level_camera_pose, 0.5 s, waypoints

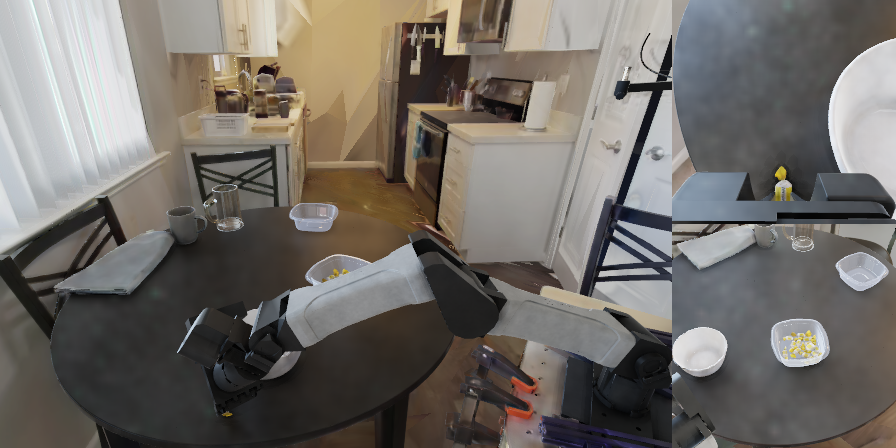R -194 544 444, -51 73 46, 75 12 65, 14. Camera 560, 0 41 91, 100 0 0
R451636361449573546575512565014

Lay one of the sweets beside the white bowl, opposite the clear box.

R448634360446570546575516564013
